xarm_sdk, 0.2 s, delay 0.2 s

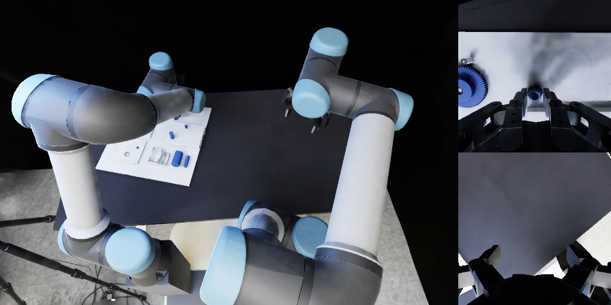R 323 -254 313, 0 0 -100, -69 -73 0, 85. L 592 177 42, 0 0 -100, -25 -97 0, 22. Camera -166 -8 1007, 49 -3 -87, -6 -100 0
right.set_servo_cartesian([323.4, -253.9, 312.8, 179.8, 0.0, -43.5])
right.set_gripper_position(848)
left.set_servo_cartesian([591.9, 177.5, 41.6, 179.9, -0.3, -14.6])
left.set_gripper_position(222)

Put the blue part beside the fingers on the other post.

right.set_servo_cartesian([323.3, -253.8, 312.9, 179.8, 0.0, -43.5])
right.set_gripper_position(850)
left.set_servo_cartesian([591.4, 177.7, 38.8, 179.9, -0.3, -14.6])
left.set_gripper_position(221)
